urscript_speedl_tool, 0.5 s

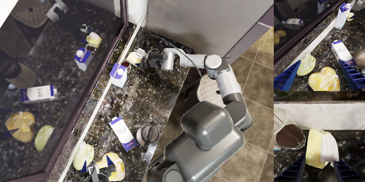R 16 1499 576, -65 71 28, 41 1 91, 61. L -188 1256 -41, -23 59 77, 97 4 25, 103. Camera 1541, 1 97 24, 100 -1 0

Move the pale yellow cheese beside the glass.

speedl(in_tool([-0.006, 0.001, 0.022, 0.00, 0.00, 0.00]), a=5) # right
rq_move(199) # right
speedl(in_tool([0.000, 0.000, 0.000, 0.00, 0.00, 0.00]), a=5) # left
rq_move(0) # left
